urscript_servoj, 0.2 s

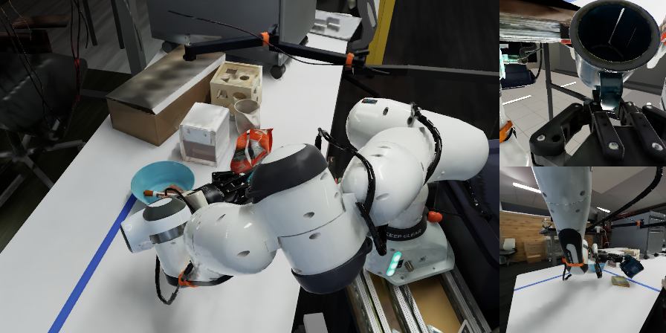R joints 53 74 -56 -117 3 91 128, 204 271 164, 49 -87 -5, 87 49 0, 24. Camera -671 390 987, 74 -9 -66, -12 -99 0
servoj([0.9168, 1.2887, -0.9779, -2.0485, 0.0469, 1.5954, 2.2367])
rq_move(185)

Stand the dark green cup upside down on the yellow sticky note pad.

servoj([0.9034, 1.2909, -0.9699, -2.0251, 0.0689, 1.6076, 2.2554])
rq_move(255)
